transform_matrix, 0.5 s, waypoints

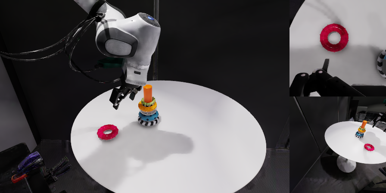R 534 13 167, -7 38 -92, 99 13 -2, 88. Camera 175 -494 537, 60 64 -48, 72 -69 -2
matrix: -0.117 0.991 -0.070 0.534 0.915 0.135 0.380 0.013 0.386 -0.019 -0.922 0.167; gripper: 0.088

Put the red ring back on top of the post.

matrix: -0.130 0.989 -0.072 0.488 0.855 0.149 0.496 0.014 0.501 0.003 -0.865 0.058
